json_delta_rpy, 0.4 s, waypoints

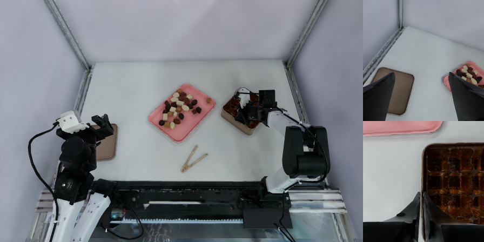R 354 -231 78, 50 57 -65, 73 -68 -3, 1. L 214 328 304, 97 24 -6, 24 -95 21, 90. Camera -171 -3 957, 50 3 -87, 0 -100 -3

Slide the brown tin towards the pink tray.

{"right": {"position": {"x": -4.0, "y": 6.0, "z": -8.0}, "rotation": {"roll": 0.7, "pitch": -1.6, "yaw": 0.5}, "grip": 0.00}, "left": {"position": {"x": 0.0, "y": 0.0, "z": 0.1}}}
